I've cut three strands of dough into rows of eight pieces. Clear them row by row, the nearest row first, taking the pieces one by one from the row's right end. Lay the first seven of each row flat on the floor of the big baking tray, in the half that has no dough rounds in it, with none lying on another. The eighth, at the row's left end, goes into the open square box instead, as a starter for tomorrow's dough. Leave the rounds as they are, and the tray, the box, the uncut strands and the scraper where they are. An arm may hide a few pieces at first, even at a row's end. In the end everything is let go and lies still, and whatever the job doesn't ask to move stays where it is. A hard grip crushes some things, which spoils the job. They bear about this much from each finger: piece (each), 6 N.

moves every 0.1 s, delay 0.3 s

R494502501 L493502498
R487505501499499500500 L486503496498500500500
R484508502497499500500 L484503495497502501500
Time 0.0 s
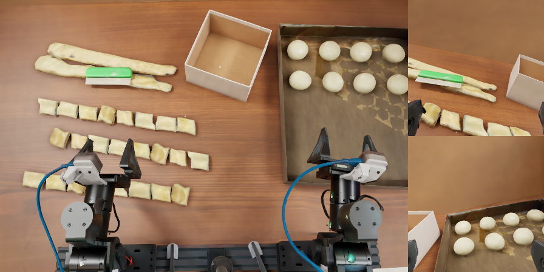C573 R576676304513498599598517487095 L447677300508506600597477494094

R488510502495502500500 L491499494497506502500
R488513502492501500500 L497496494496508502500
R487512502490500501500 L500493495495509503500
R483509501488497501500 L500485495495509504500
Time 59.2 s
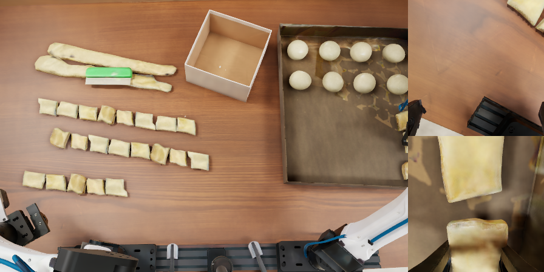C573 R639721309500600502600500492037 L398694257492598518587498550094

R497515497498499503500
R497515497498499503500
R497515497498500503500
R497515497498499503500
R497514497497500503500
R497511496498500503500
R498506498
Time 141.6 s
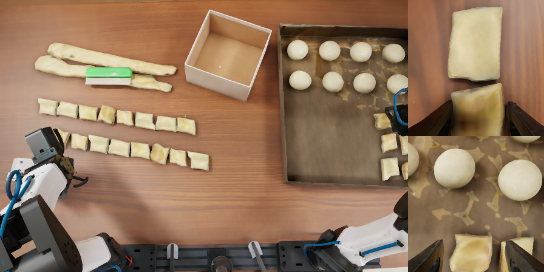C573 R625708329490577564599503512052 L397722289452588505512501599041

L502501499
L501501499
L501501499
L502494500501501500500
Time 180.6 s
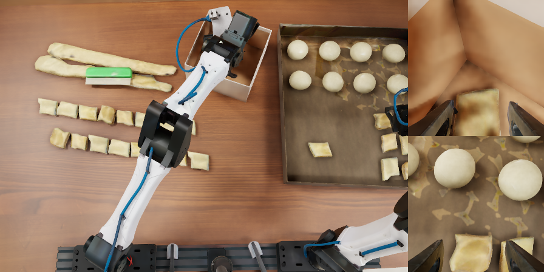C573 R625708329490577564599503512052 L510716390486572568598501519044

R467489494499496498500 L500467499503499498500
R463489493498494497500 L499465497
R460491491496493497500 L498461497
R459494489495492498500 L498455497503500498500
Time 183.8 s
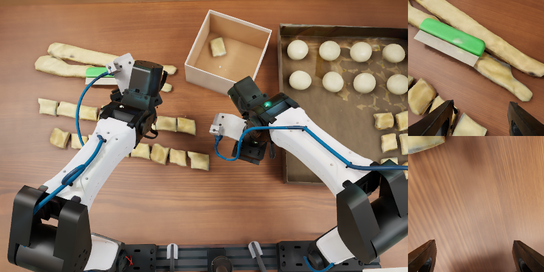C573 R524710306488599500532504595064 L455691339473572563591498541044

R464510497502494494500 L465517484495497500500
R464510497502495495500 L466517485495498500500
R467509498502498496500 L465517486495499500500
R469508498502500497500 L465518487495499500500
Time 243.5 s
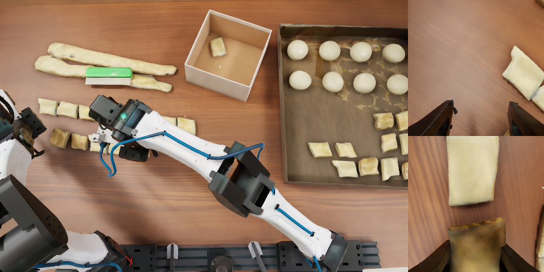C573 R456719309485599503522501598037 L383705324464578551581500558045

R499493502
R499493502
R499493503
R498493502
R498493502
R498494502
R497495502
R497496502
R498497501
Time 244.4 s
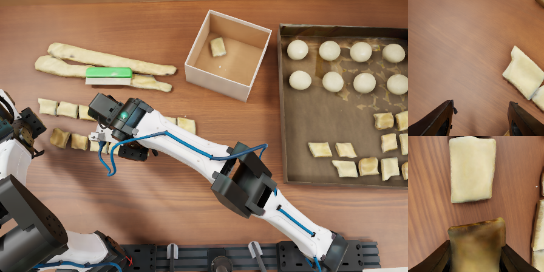C573 R457717309484599503522501598037 L383705324464578551581500558045

R499499501
hold
hold
R503499500
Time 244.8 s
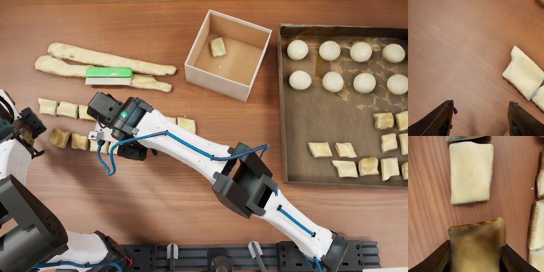C573 R456716310483598504522500598037 L383705324464578551581500558045

R506499501
R512499500
R518502499
R526505501
R532507502
R539506503498499498500
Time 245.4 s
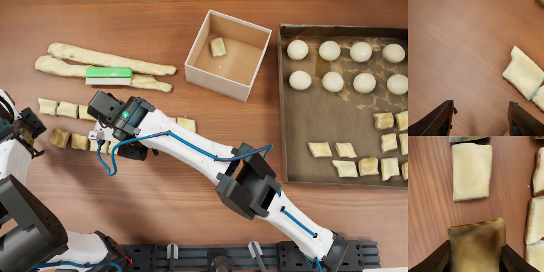C573 R457713309482598504522500598037 L383705324464578551581500558045

R543504502498499498500
R545504501498498498500
R545504501498497498500
R545505500498497498500
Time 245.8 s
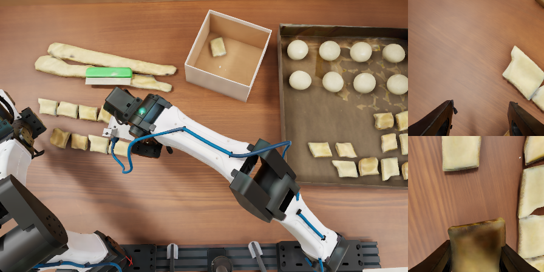C573 R467712311482598505522499597037 L383705324464578551581500558045

R546507500498497498500
R546507500498496498500
R545507499497496498500
R545507499497496498500
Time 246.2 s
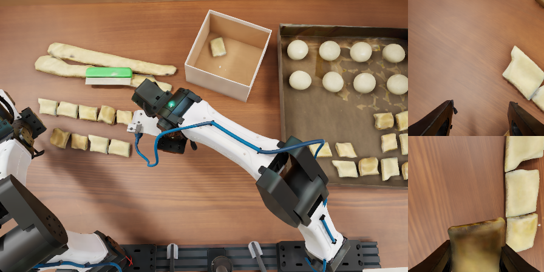C573 R481709312482598505522499598037 L383705324464578551581500558045

R544507499497496498500
R544507499497495498500
R544508498497495498500
R544508497497495498500
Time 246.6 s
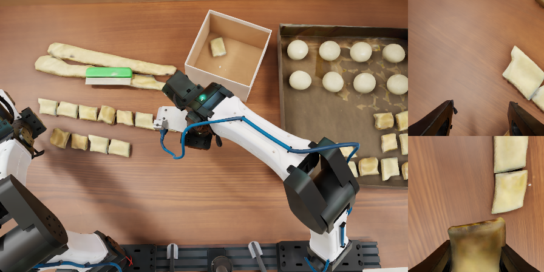C573 R495707314483598505521499598037 L383705324464578551581500558045

R545508497497495498500
R544508496497495498500
R545509496496495498500
R545509494495494498500
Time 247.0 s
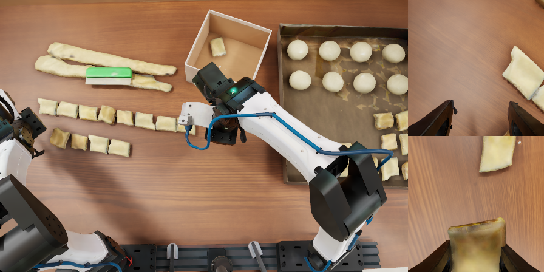C573 R509705316483598505519499598037 L383705324464578551581500558045

R545509494495494498500
R544509493495494498500
R543509493495494498500
R543510492495494499500
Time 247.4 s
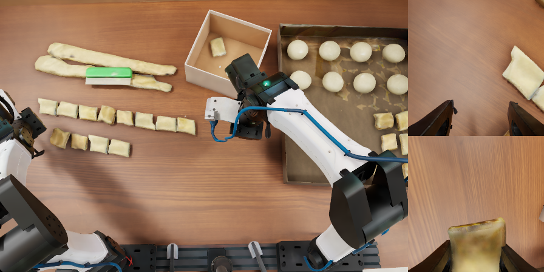C573 R524702318484598506518497598037 L383705324464578551581500558045

R543511492495494499500
R543512492495494499500
R542514492495493499500
R542515492494493499500
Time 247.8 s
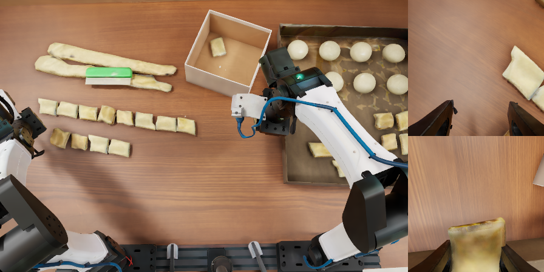C573 R538701319485599506516497599037 L383705324464578551581500558045

R541516491494493499500
R540517492494494500500
R540519492494494500500
R539523491494494501500
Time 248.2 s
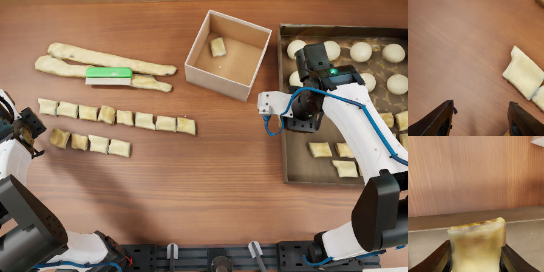C573 R553700321486599505514497599037 L383705324464578551581500558045

R538528491493494501500
R536533491492494501500
R535537491491494501500
R535538493492495502500
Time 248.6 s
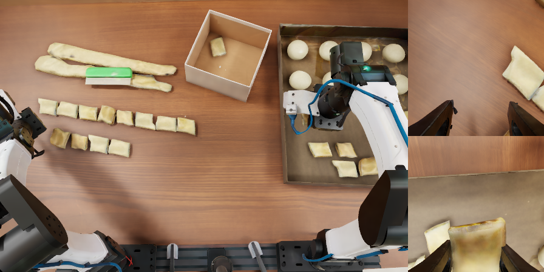C573 R568700322487599507512495599037 L383705324464578551581500558045

R536536494493495502500
R536534498494495502500
R536532504496496501500
R530530506497496501500
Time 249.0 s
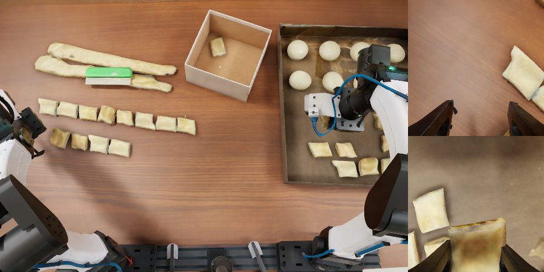C573 R581706321488599504511497599037 L383705324464578551581500558045

R523530503497497501500
R510534492494497502500
R500537485492497503500
R495538479490498504500
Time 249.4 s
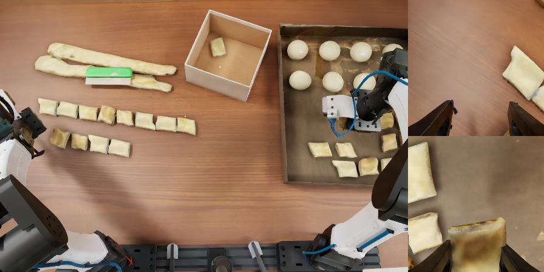C573 R593711323488599503509498600037 L383705324464578551581500558045

R493536476489499504500
R494535480490500504500
R496534484492500503500
R496534485492500503500
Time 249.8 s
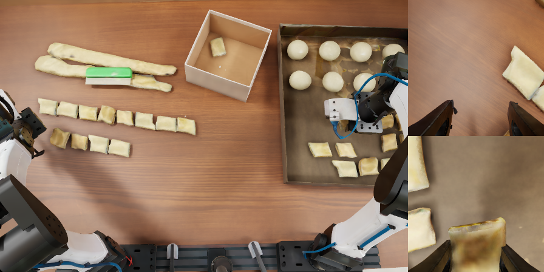C573 R595716323488599502507499600037 L383705324464578551581500558045

R495533483492500503500
R497524489494500502500
R499516494496500502500
R499516494496500502500
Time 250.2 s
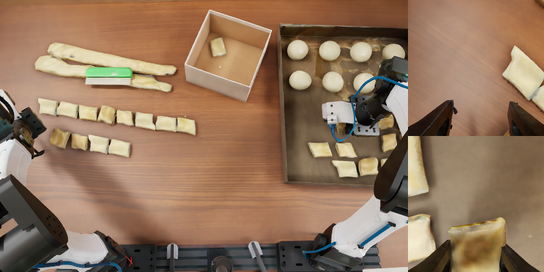C573 R595719322487599502507499600037 L383705324464578551581500558045

R499516494496500502500
R499516494496500502500
R499516494496500502500
R499516494496500502500
R498515493495500502500
R498511494496500502500
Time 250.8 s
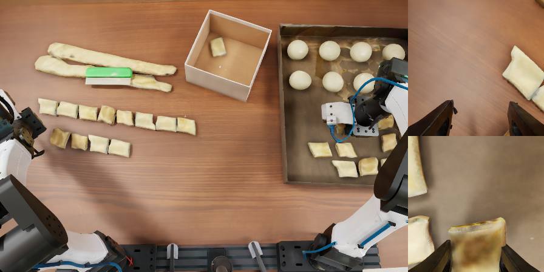C573 R595720322488599502507499600037 L383705324464578551581500558045

R498506495
R499503497
R498502497
R498502497
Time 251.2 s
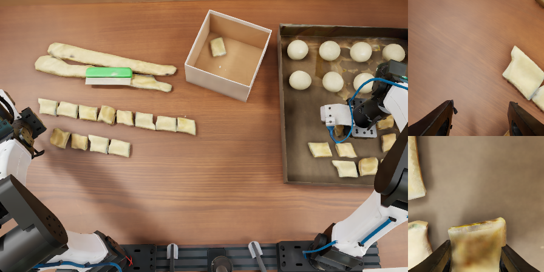C573 R595723321486599499507502600037 L383705324464578551581500558045

R498502497
R499502498
hold
hold
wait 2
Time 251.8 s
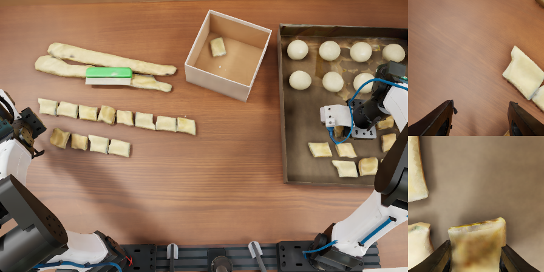C573 R594724321486599498507503600037 L383705324464578551581500558045

R500500500500500500509
R500499500500500500509
R500493501502500499505
R501488502503500498500
R501479503505500498500
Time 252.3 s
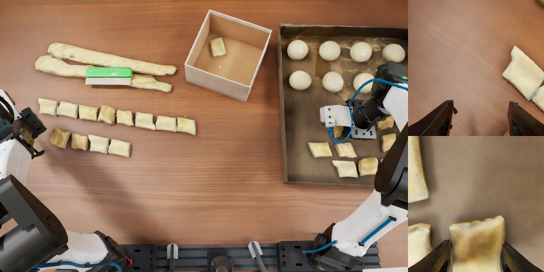C573 R594724321486599498507503600043 L383705324464578551581500558045

R502469504507500497500
R502461504509500496500
R501458504510500496500
R495463503508500497500
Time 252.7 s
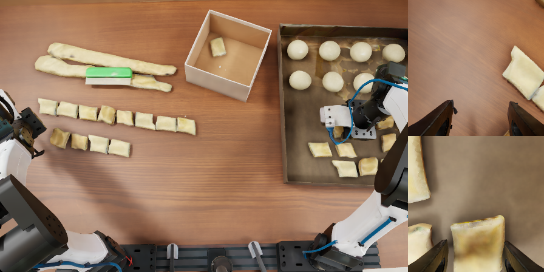C573 R594723321486599499507502600045 L383705324464578551581500558045

R488468501505500498500
R475475500503500499500
R464479501
R456481499502502500500
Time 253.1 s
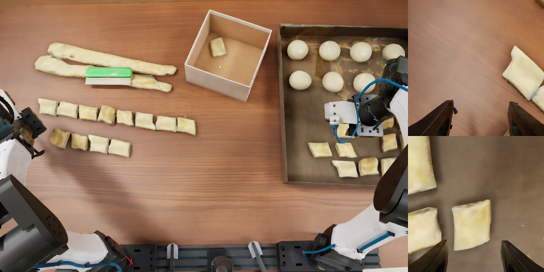C573 R594712321489599506507495600045 L383705324464578551581500558045

R455484496501504501500
R456485496501505501500
R456485496501506501500
R456485496501506502500
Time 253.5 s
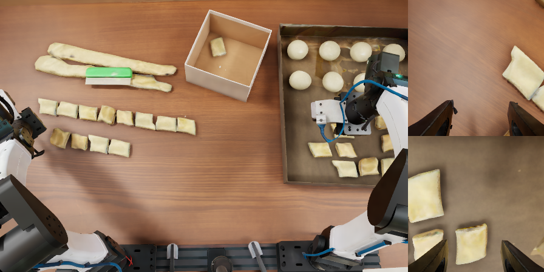C573 R583709321488599507504494600045 L383705324464578551581500558045

R456485496501506502500
R456486496501506503500
R455487495501506503500
R455489495501507503500
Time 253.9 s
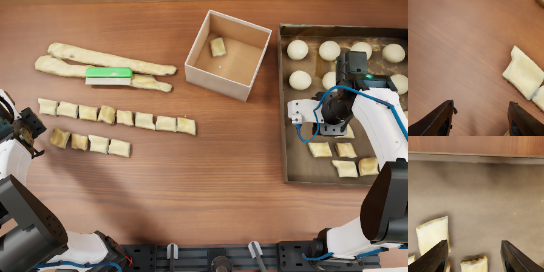C573 R569707321487599506505495600045 L383705324464578551581500558045

R455491495501507503500
R455492496501507504500
R456494497501507504500
R455495498501507505500
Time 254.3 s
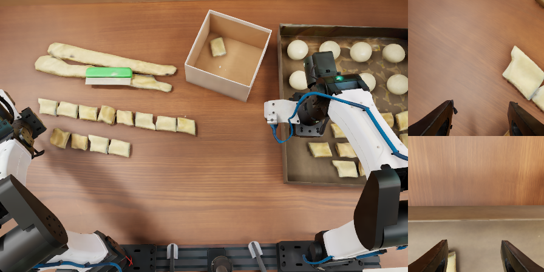C573 R554706319485599505506496600045 L383705324464578551581500558045

R454497498501506505500
R454499499500506505500
R453500499499506504500
R453499501500507504500
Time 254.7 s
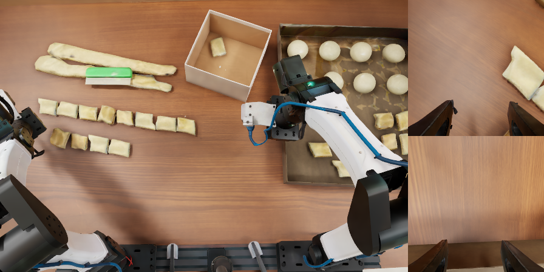C573 R540706318482598505509496600045 L383705324464578551581500558045

R451495504502507505500
R450493506502507506500
R450493506502506506500
R449494505502506506500
